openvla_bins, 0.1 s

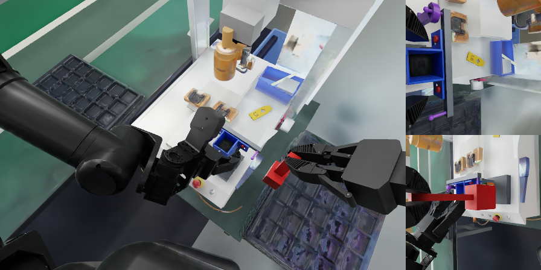R 165 44 375, -53 -6 84, -62 71 -34, 10. L 58 26 557, 53 -19 83, 74 57 -35, 74. Camera 711, 0 -44 -90

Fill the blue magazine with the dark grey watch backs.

128 128 128 128 128 128 0 129 124 125 134 140 134 202
